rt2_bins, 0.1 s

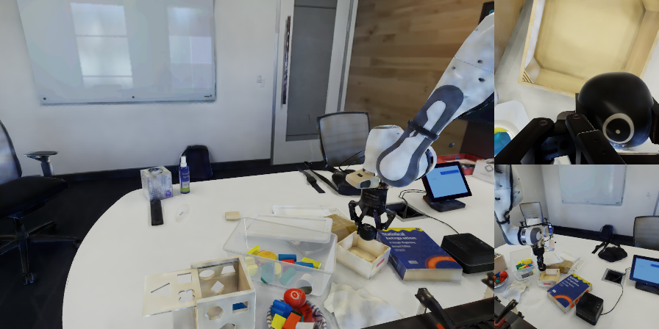R 503 0 141, -2 0 -100, -78 -63 1, 46. Camera -152 610 667, 89 -28 -35, -29 -96 2

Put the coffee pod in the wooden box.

0 128 128 128 128 128 128 239
